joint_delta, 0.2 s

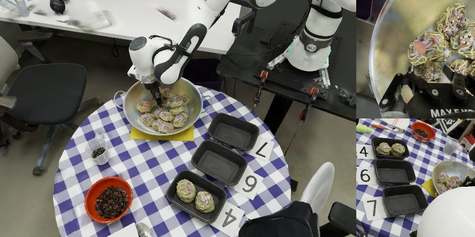R joints -46 65 -9 -83 8 139 -14, 374 -521 24, -13 10 -99, 67 74 -2, 75. Camera 1042 -60 958, -53 -28 -80, -47 88 0

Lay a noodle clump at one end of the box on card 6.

R495505507500506522498497
